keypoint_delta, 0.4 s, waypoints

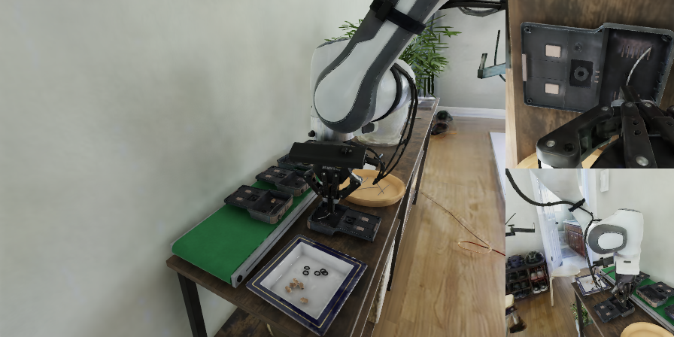R 156 358 538, 3 100 -2, -88 3 48, 1. Camera 390, -3 42 91, 100 7 0

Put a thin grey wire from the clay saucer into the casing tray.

R495508501489501505497500501
